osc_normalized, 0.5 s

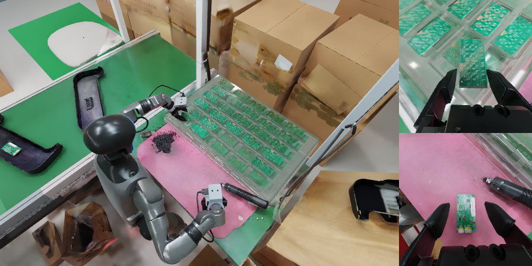R 193 -260 65, 41 50 -76, 77 -64 -1, 63. L 410 141 73, 47 -48 -75, -74 -67 -4, 54. Camera -54 -431 1000, 39 40 -83, 71 -70 0

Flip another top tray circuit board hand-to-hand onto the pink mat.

[0.000, 0.000, 0.000, 0.000, 0.000, 0.000, -0.56, -0.027, -0.015, 0.003, 0.015, 0.006, 0.063, -0.30]
